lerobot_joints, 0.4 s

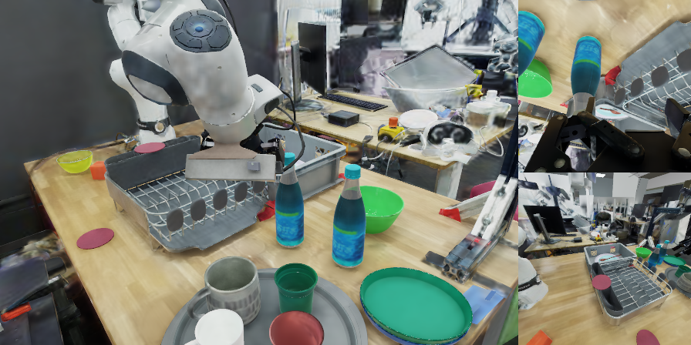R joints 4 10 -7 -135 72 151 -112, 572 11 221, 40 42 -82, -71 71 1, 88. Camera 236 -520 515, 51 75 -42, 81 -58 -6
{"j1.pos": 3.8, "j2.pos": 9.8, "j3.pos": -7.2, "j4.pos": -135.0, "j5.pos": 71.7, "j6.pos": 151.0, "j7.pos": -111.6, "grip.pos": 100}

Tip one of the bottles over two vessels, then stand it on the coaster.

{"j1.pos": -1.0, "j2.pos": 20.3, "j3.pos": -7.7, "j4.pos": -124.1, "j5.pos": 76.2, "j6.pos": 143.9, "j7.pos": -121.5, "grip.pos": 100}
